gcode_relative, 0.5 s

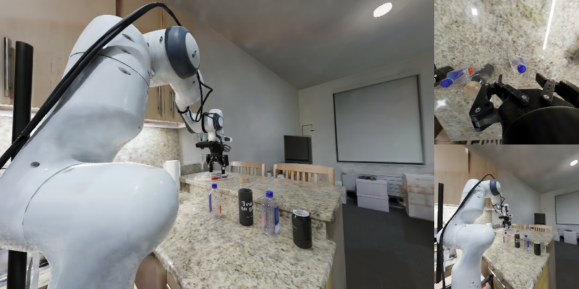R 554 298 245, -1 2 -100, -2 100 2, 87. Camera -14 -266 387, 72 70 2, 70 -71 -4

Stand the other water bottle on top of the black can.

G91 G1 X-2.4 Y8.4 Z-15.1 A0.0 B0.1 C0.0 S87.5
